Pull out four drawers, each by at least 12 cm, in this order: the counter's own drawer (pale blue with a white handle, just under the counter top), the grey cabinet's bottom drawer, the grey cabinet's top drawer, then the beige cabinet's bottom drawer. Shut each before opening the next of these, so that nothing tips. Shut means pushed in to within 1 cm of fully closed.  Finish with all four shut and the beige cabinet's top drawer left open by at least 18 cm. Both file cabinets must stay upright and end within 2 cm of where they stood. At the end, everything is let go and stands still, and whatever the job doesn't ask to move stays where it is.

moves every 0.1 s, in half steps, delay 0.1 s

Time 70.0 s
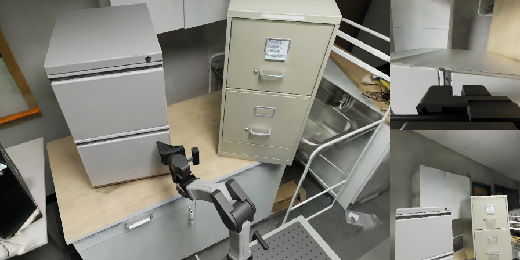C544 R461718460473490596502599511000

R486458485507492512500
R486458485507492512500
R489462485507494512500
R493468488506496510500
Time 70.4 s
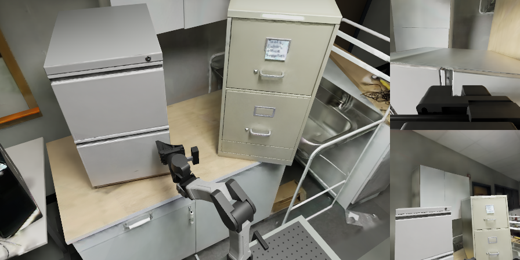C544 R460716460472489595500599512000

R497474490505498509500
R497476490504498507500
R499478491505498504500
R501482495
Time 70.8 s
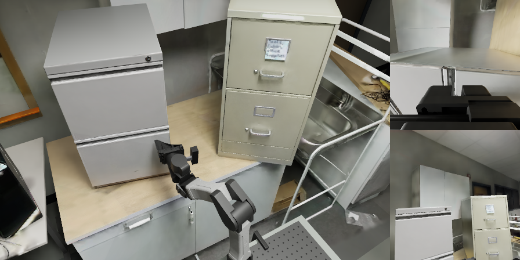C544 R460715459471487595497599513000

R504486495
R505488497
R503492498
hold
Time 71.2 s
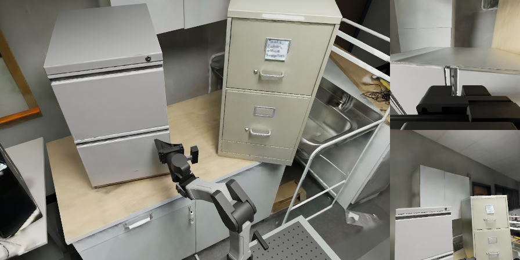C544 R460713459470485594496599514000

R501504502
R501506502
R501506502
R501504509
R501500518
R497500527
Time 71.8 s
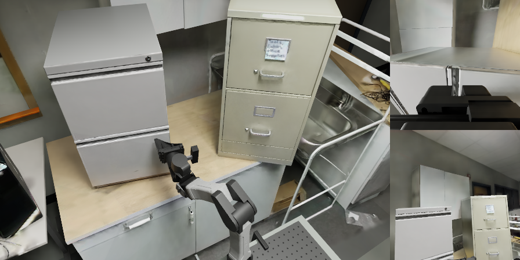C544 R460711459470484594495599515000

R492506537
R493524539494500494500
R489546537490500490500
R490556527487500489500
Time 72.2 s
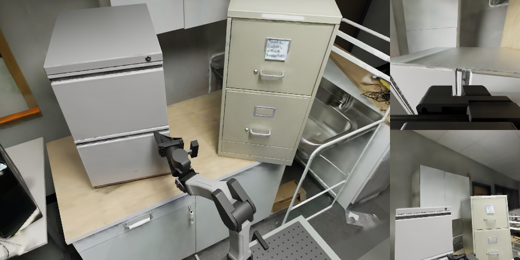C544 R460705461470479593492598520000

R491554521488500491500
R492548518489502493500
R494544517489502493500
R494544517489502493500
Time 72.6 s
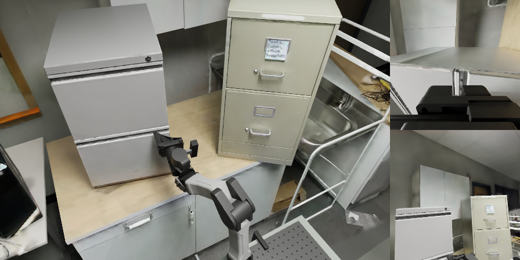C544 R459706462470481593493598518000

R494544517489502493500
R496540516492502493500
R500530512494502497500
R501512513
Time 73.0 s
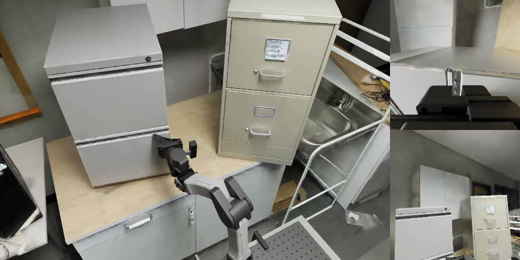C544 R458711464469485594496599514000

R502498515
R498492517
R497492518
R497494518
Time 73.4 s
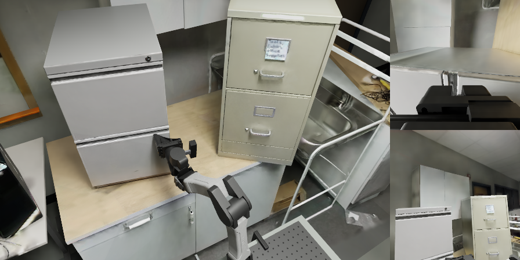C544 R458712466470486594497599513000

R494494522
R493494525
R494494529
R493494532
R491494533
R500500500500500500500
hold
R505500493
R507500492
R508502491
R507502489
R507502489
R510498481
R511496471501500502500
R513490462
R515476459505500504500
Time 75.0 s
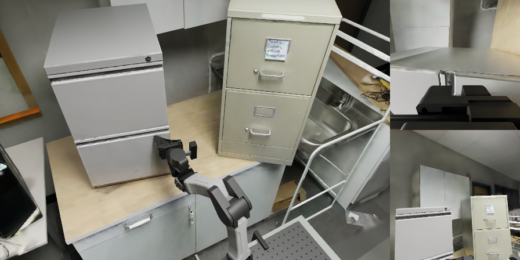C544 R459716465470489595499599511000

R513466462507500505500
R509466467507498505500
R507472473506498503500
R505478481505500504500
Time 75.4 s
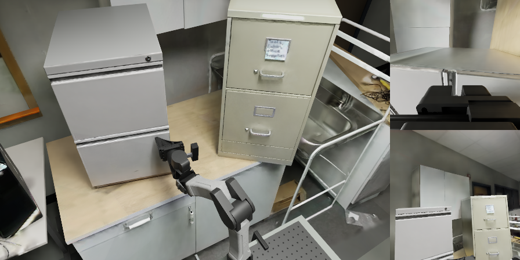C544 R460714462470488595498599512000

R503480489505500504500
R500480496505498504500
R498478501505498504500
R499478503505498504500
R497482502
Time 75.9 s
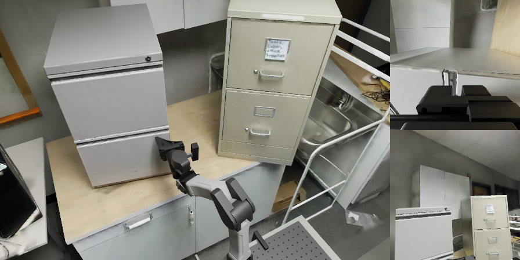C544 R460713462470487595497599513000

R496490500
R497496499
R497496499
R497494499
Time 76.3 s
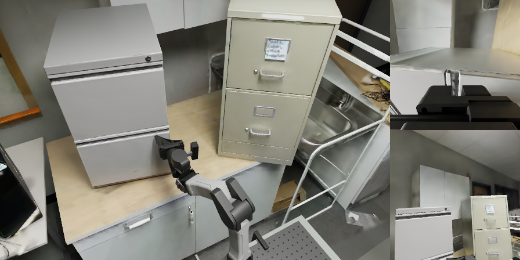C544 R460712463470486595497599513000

R496494498
R496494498
R499494498
R499494498
